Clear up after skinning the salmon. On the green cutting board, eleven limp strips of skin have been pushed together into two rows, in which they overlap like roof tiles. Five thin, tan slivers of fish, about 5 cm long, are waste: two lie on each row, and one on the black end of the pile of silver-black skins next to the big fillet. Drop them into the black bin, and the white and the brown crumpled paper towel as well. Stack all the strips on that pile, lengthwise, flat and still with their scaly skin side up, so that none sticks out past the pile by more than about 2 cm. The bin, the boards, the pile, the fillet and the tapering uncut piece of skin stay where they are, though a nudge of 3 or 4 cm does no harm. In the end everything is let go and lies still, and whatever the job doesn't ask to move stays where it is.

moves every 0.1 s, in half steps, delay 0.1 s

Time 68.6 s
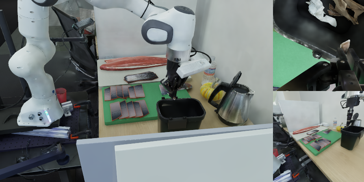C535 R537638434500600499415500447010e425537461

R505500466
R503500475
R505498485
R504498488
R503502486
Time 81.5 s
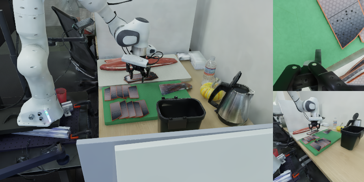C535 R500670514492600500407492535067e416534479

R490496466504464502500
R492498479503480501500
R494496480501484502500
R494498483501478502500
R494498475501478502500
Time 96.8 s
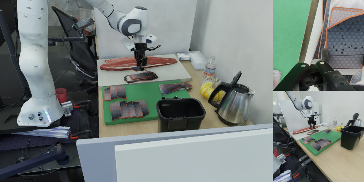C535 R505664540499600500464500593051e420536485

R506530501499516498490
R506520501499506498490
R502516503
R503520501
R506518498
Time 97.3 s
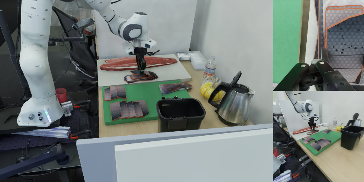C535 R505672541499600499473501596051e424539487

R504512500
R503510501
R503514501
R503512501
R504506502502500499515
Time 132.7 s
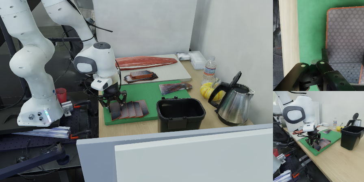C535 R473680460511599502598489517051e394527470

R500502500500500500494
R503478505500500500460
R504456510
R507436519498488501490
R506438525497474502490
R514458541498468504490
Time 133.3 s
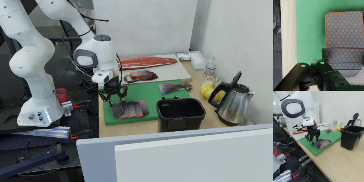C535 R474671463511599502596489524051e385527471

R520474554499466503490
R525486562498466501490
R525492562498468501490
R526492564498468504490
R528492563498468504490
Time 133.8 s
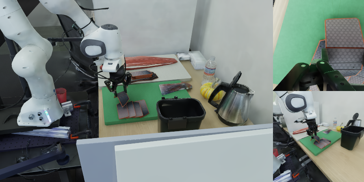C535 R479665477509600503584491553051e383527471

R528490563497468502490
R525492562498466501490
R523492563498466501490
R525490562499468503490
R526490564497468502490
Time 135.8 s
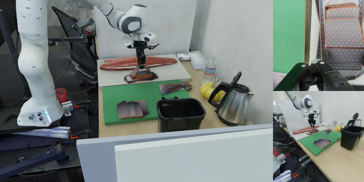C535 R505661540500600500477500597051e419535484

R499522498
R498532501500496500490
R501526502
R501516502
R501512502
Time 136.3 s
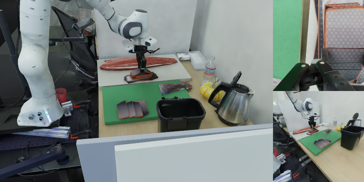C535 R506668541499600500474499597051e423538485

R501514502499498498490
R501514502
R500514500
R500512500
R499504503500498500515
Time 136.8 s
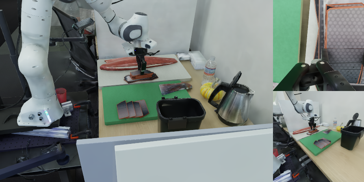C535 R506671541500600500473500596051e425539485

R499498503500498500515
R499496503500500500515
R498498501498500501509
hold
hold
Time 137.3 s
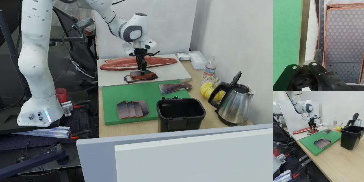C535 R506672541499600500473500596066e425539485

hold
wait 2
R497482492500504500500
R496462486502508499500
R486468464502520499500
R477490448502532499500
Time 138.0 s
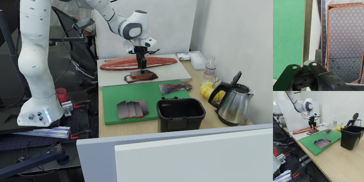C535 R505667539500600500478500598066e422537484

R476508439503536498500
R480502442505536497500
R477498441503536498500
R478500443502534499500
R478504443503534498500
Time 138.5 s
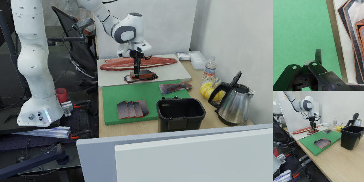C535 R500667523501600502512498599066e413532480

R480502442503536498500
R479500440502536496500
R478500443503534498500
R478500443503534498500
R479502440503536498500
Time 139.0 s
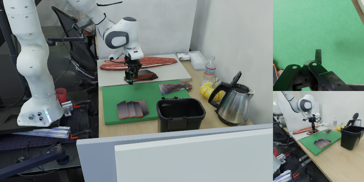C535 R494668507504600503544496590066e405530476

R480502442502536496500
R477502441503536498500
R479500440502534499500
R480500442502534499500
R480500442502536496500
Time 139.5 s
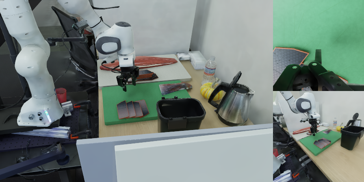C535 R489668491506600503572493570066e398528473

R479502440502536496500
R477502441503534498500
R480502442503534498500
R489500467502520499500
R489500471501516497500
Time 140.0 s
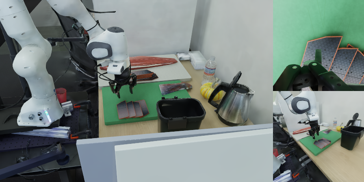C535 R484669476509600503590491543066e391527470

R491500470502522499500
R486500459502522499500
R492500479500512500500
R495498489499508498500
R495500484500510500500
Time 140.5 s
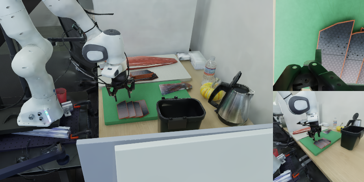C535 R482669469510599503595490529066e389527470

R493500478502512499500
R494500483502510499500
R494500487501508497500
R494500487499508498500
R496500486500508500500
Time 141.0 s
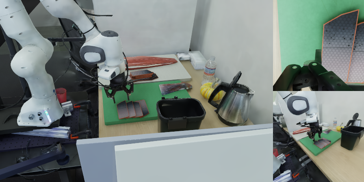C535 R480669465511599502597489520066e388527470

R497498488500506500500
R498498494
hold
hold
hold
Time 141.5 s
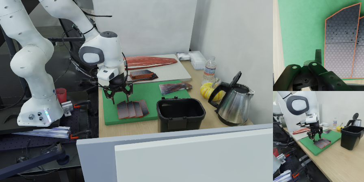C535 R480669463511599502598489517066e388527470

R500516500
R501530502
R503534501
R506526501
R506518501
R506518501
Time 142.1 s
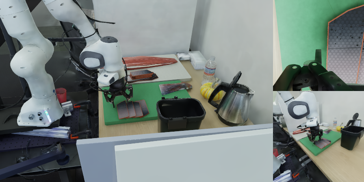C535 R480675463511599502598489517066e394527469

R506518501
R504514500
R503514501
R503516501
R503510501
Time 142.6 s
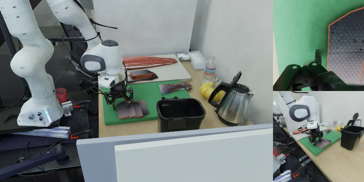C535 R480679463511599502598489517066e399528469

R503504501500500500490
R503498501500500500490
R503500501501500502481
R502500499501500502489
R502500499500500500491
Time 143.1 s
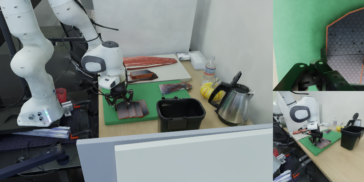C535 R480680463510599502598490517053e401528469

R500502500500500500493
R500502500500500500493
R500500500500500500493
hold
hold
R503476505500500500460
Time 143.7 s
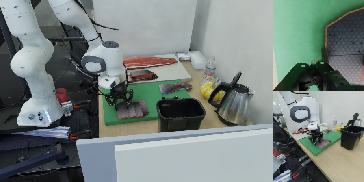C535 R480680463510599502598490517052e400528469

R505454511
R504436521498486501490
R503438527498470501490
R509460541499464503490
R516474551499464503490
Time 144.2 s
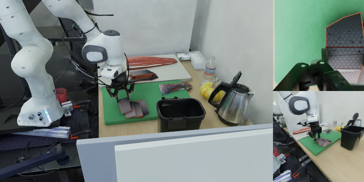C535 R482668468510599502594490531052e389527470

R521486563498464504490
R519490564497466502490
R519490564498466501490
R521490563498466501490
R521490563498466504490
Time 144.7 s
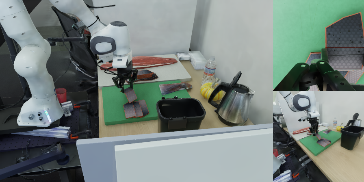C535 R487665485508600503579492561052e391527471

R523490566498464504490
R522490564497464502490
R521490563498466501490
R521490563498466501490
R521490563497464502490
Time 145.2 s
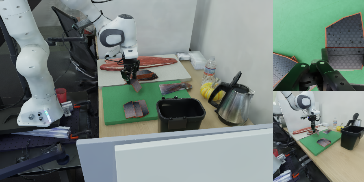C535 R493662503505600503554494584052e398528474

R521490563497466502490
R522488564497466502490
R523490563498464504490
R522490562498464504490
R522490562497466502490
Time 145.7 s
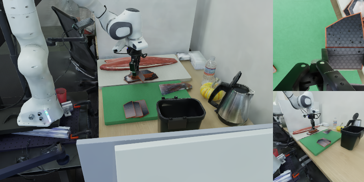C535 R498660520502600503523497597052e406530478

R521488563497466502490
R522488564497464502490
R525488562497464502490
R519506549497464502490
R514520541497464502490
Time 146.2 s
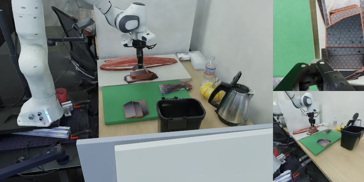C535 R504657537501600501489500599052e414533482

R509534518498478501490
R506534506500492500490
R501530497
R501522497500498500490
R501518497
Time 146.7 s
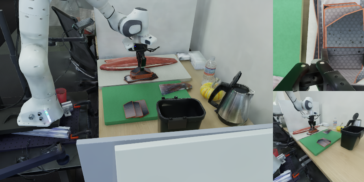C535 R505666541499600500475500597052e421537485

R502514499499496498490
R502514499
R500512500
R501512497
R501512497
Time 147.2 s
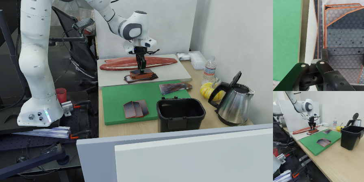C535 R505670541500600500474500596052e423538486

R501506497500498500515
R502500499500498500515
R502496499500500500515
R499498498500500500509
hold
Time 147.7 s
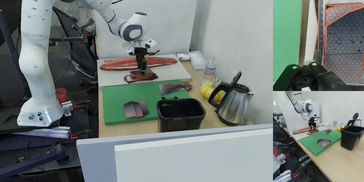C535 R506671541500600500473500596067e424538486

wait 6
R498480494500504500500
R497462488500508500500
R492468465502520499500
R486492447502532499500
R486512436503536498500
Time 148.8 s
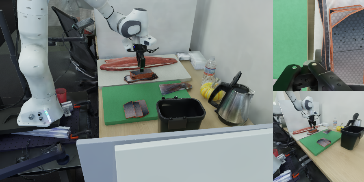C535 R504665536500600500484500599067e419536484

R487506442502536496500
R485500443502536496500
R485502443502536499500
R487504442503534498500
R489502441503534498500
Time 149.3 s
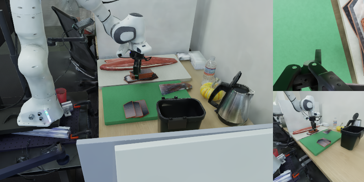C535 R501667520501600502518498598067e412532479

R486502440502536496500
R484502441501536497500
R488504444501536497500
R487502442502536499500
R489502441503534498500
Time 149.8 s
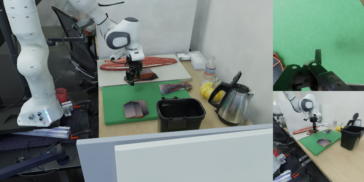C535 R497667504504600503551495586067e406530475

R487502442502534496500
R487504442502536496500
R486504440502536499500
R488502439502536499500
R487500442502534496500
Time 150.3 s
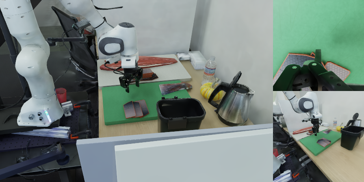C535 R493668488506600504576493564067e400528472

R486502445502534496500
R487502442502536499500
R490502447502532499500
R493502455501526497500
R490502466501522497500
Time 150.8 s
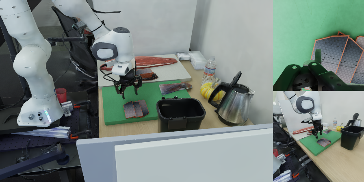C535 R490668473509600503592491537067e397528469

R495500482500512500500
R499500484500508500500
R498500482500510500500
R496500479499512498500
R497500483501510497500
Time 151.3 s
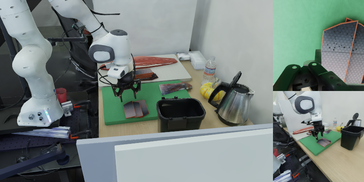C535 R489669467510599503596490525067e395528469

R499500487502508499500
R499500484500508500500
R499500487500508500500
R498502489500506500500
R500500496
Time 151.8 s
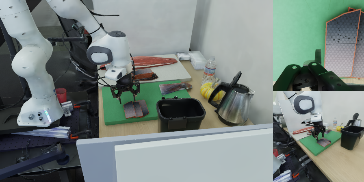C535 R488669463510599502598489517067e395527468

hold
hold
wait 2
R506518501
R507532500
R507536500
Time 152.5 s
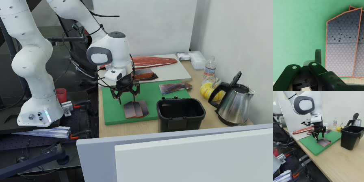C535 R488671463511599502598489517067e396528468

R507526500
R504516500
R504518500
R504518500
R504516500
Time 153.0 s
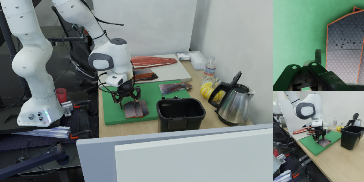C535 R489677463511599502598489517067e404529468

R503514501
R504516500
R503510501
R503506501500500500490
R502500499500500500490
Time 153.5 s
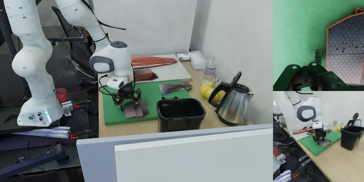C535 R489680463511599502598489517065e408530468

R502500499500500500480
R500502500500500500489
R500502500500500500490
R500502500500500500494
R500502500500500500494
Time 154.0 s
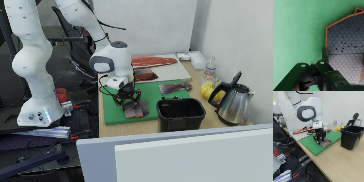C535 R490680463511599502598489517051e407530468

R500502500500500500494
R500478504500500500460
R502454511
R503436519498486501490
R502436525497472502490
R506458539497466502490
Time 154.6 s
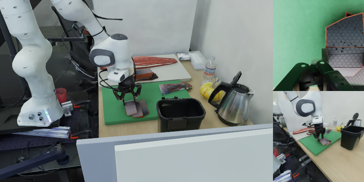C535 R490671466511599503596489524051e400528469

R511470552497464502490
R513482562497464502490
R514484564498466501490
R513488562498466501490
R513488562497464502490
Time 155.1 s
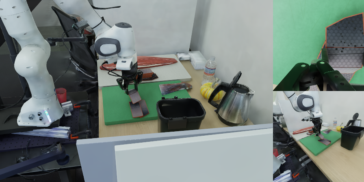C535 R493665481509600503583491555051e396528470

R514488564498464504490
R516486563498466504490
R516486563497466502490
R514486564498466501490
R514488564497466502490
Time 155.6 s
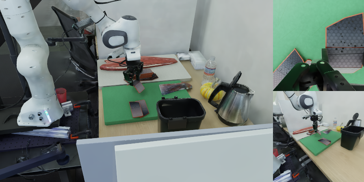C535 R497662499506600504559494580051e400528473

R515488561497466502490
R517486565497464502490
R516486563497464502490
R515486561497466502490
R516486563497466502490
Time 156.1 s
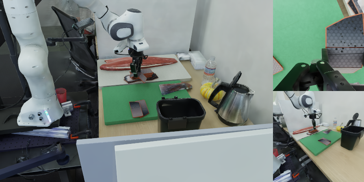C535 R500659517503600503529496596051e406530477

R516486563497464502490
R516486563497464502490
R516486563497466502490
R516486563497466502490
R515502550496464500490
